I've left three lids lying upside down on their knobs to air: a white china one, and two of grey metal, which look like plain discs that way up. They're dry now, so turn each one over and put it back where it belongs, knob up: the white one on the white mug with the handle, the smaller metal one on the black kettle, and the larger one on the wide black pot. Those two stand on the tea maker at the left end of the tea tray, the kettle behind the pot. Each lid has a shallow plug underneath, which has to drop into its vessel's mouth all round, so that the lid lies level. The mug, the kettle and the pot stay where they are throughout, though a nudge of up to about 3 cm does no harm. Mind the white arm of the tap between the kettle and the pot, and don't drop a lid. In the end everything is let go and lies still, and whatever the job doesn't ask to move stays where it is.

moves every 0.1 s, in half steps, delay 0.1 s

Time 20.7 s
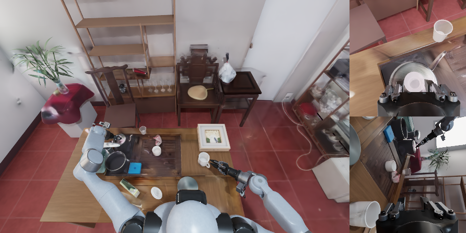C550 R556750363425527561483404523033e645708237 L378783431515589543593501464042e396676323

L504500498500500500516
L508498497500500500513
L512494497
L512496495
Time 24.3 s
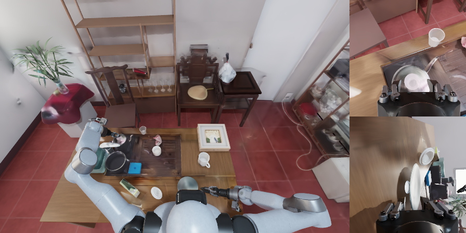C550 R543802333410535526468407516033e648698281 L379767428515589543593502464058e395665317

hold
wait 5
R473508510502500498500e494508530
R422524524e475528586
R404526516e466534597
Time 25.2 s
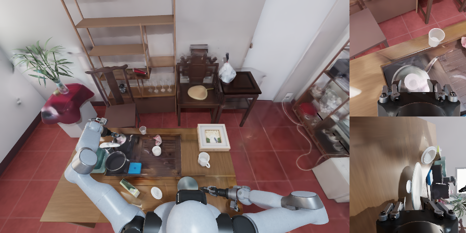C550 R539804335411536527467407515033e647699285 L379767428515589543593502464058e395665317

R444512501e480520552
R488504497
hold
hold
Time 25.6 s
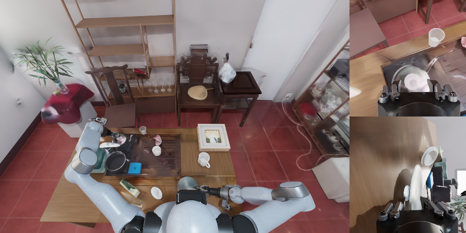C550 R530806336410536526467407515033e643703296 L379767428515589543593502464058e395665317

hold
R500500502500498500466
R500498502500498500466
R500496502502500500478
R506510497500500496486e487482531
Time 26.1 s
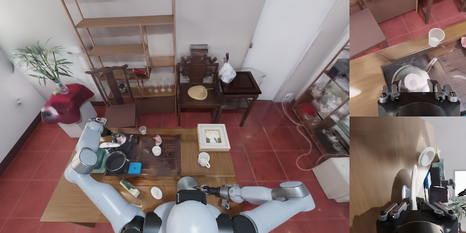C550 R529804337410534526469406514014e643702297 L379767428515589543593502464058e395665317

R506502497498500496486e487474533
R506494497498498496487
R493470509500502498490
R478448524502506498490
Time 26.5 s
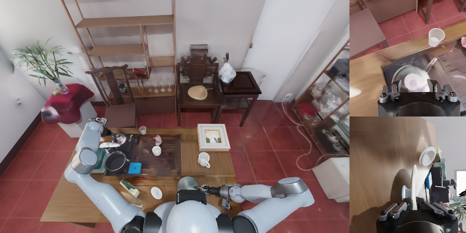C550 R530804337411536526467407515014e642699300 L379767428515589543593502464058e395665317

R456424541490512505490e502468496
R446410550477518510490e498468504
R440408551473518512490
R437406553473520514490
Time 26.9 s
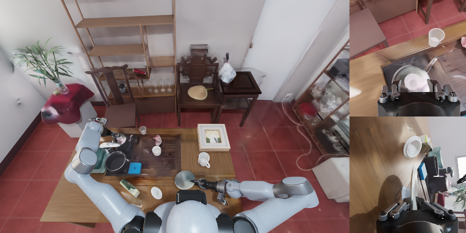C550 R523791346413538532471409530014e642693299 L379767428515589543593502464058e395665317

R440412551475518514490
R442420545475516514490
R466450527448526524490
R485476507423534536490
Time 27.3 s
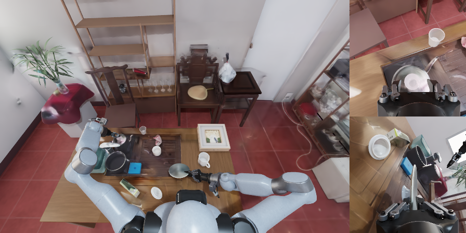C550 R512777356415538537488419557014e641690302 L379767428515589543593502464058e395665317

R496492498416536539490
R498494502415538537490
R498494502415538537490
R496492502414538539490
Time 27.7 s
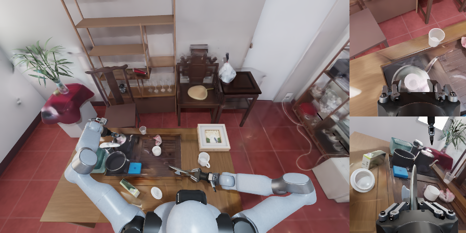C550 R511775355415539536527472592014e641691301 L379767428515589543593502464058e395665317

R498494502414538539490
R498492504415538537490
R498494502415536537490
R498492502414536539490
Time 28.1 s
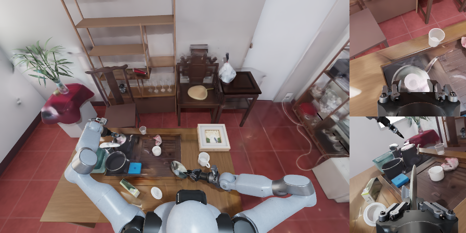C550 R511775355415539535551543575014e642693299 L379767428515589543593502464058e395665317

R500496504415538537490
R498494504415538537490
R498492502415538537490
R498494502415538537490
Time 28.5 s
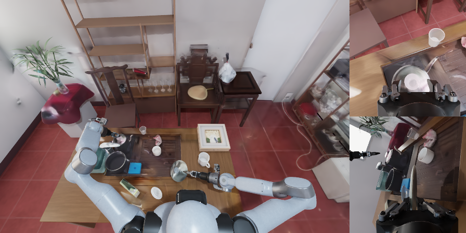C550 R511774356414538534545588513014e643696297 L379767428515589543593502464058e395665317

R498494500454522522490
R496496500492504505490
R498494500
R498494502
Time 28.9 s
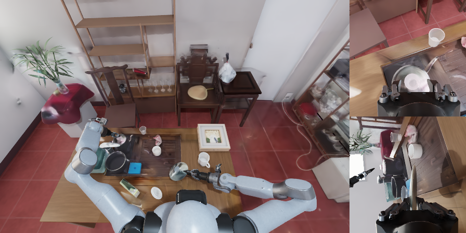C550 R511774356414538535533593481014e643697296 L379767428515589543593502464058e395665317

R498496502
R498494502
R498496502
hold
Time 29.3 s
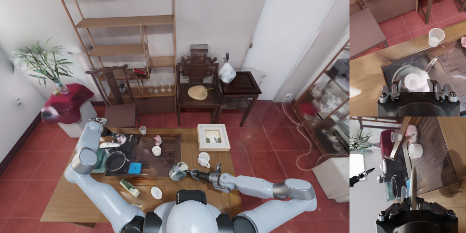C550 R511773356414537535533593481014e643697296 L379767428515589543593502464058e395665317

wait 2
L522506500500506498500e500500500
L579520497501522494500e502500502
L658538485501542488500e507498507
L730552461502560480500e511498513
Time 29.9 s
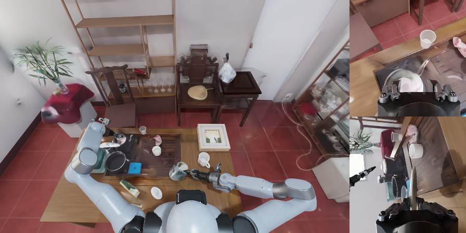C550 R511773356414537535533593482014e643697296 L389769427522588542589500454058e395665317

L785550426500574474500e517498517
L809540379499584470500e517498517
L690520414498550480500e511500511
L684508389498550478500e511498511
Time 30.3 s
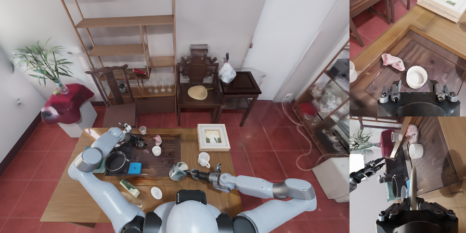C550 R511773356414537535533593482014e643697296 L441777412554581524555488417058e398664320

L726492336503572468500e513498513
L665494371498550478500e511498511
L633486371498544480500e509500511
L642472339500554474500e511500511
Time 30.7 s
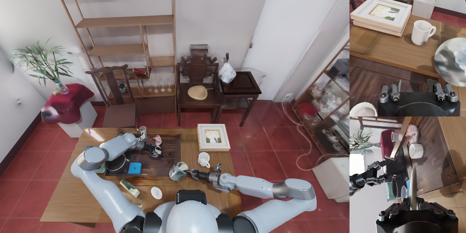C550 R511773356414537535533593482014e643697296 L476776388572570501517483403058e400664322

L637468329496554474500e513500513
L575480392497532484500e507502509
L528492456499512494500e504502504
L507500489
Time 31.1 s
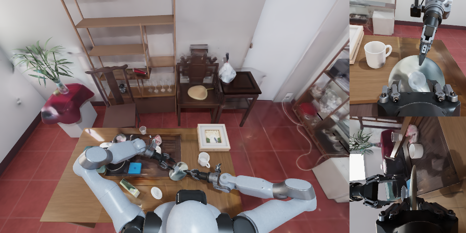C550 R511773356414537535533593482014e643697296 L497771362578558479487482403058e401664323

hold
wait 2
R492490505
R481480510
R475472510
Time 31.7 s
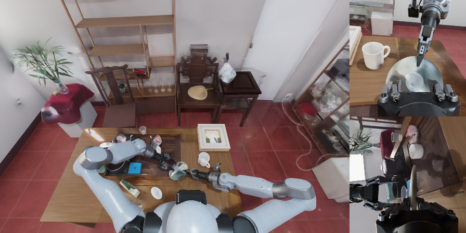C550 R510772357414537535533593481014e643697297 L497770362578558478486482403058e402664323

R477472508
R483478507
R488486503
R496494502
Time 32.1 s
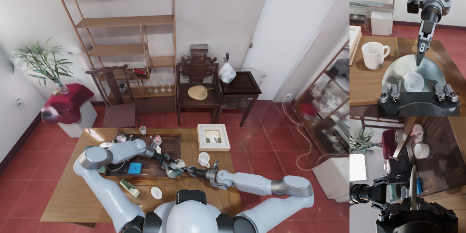C550 R506767359414537535533593482014e642696300 L497771361578558478486482403058e402664323

hold
hold
hold
hold
L500500500500500500470
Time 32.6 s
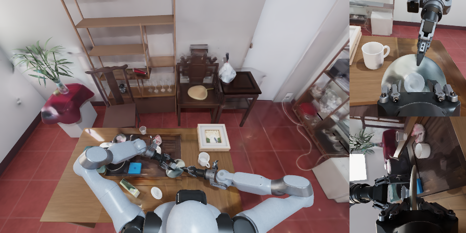C550 R505767359414537535533593482014e642696300 L497771361578558478486482403058e402664323

L500500500500500500470
L500500500500500500479
L500500500500500500487
L500500500500500500487
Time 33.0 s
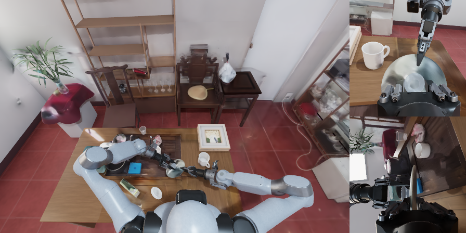C550 R505767359414537535533593482014e642696300 L497771361578558478486482403042e402664323

L500500500500500500487
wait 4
R500500498500500500533
R502500498500500500533
R500500498500500500527
R500502498500500500509
hold
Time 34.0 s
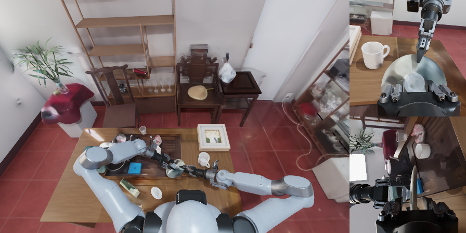C550 R505767359414537535533593482045e642696300 L497771361578558478486482403042e402664323

hold
hold
L474506526502490504490e491498491
L396520588505464516490e469492463
L286532655509430533490e442486427
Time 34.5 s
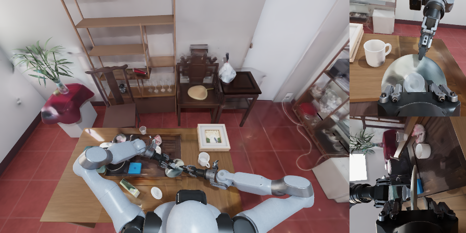C550 R505766359414537535533593482046e642696300 L493772365577561483492482402042e400664321

L184538674508404543490e424488397
L289520599506440525490e453496434
L260524564502436524490e454506428
L173538541497414532490e442518401
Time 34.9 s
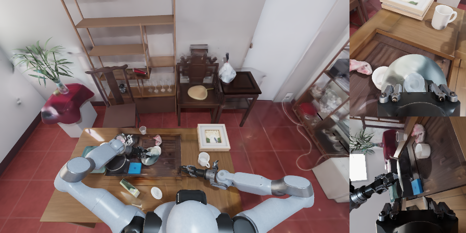C550 R505767359414537535533593482046e642696300 L444779391559578522545490411042e389662306

L256530520498438522490e458518428
L301534477493448515490e467522439
L294536463493444515490e467528435
L321542453493454513490e472528447
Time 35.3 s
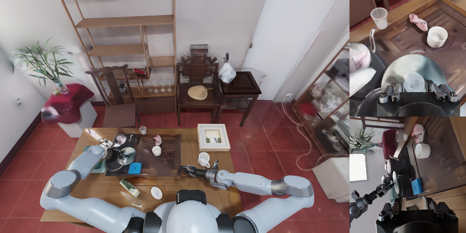C550 R505767359414537535533593482046e642696300 L393787392530587540582498442042e381665292

L436516479496482504490e490512479
L490494503
L499494506
hold
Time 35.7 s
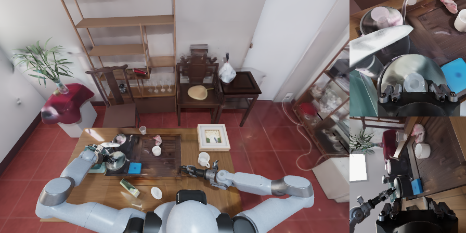C550 R505767359414537535533593482046e642696300 L378791387521589541589500454042e378669287

hold
L496500504500500502490
L494502505
L494506505498500504490
L492504505
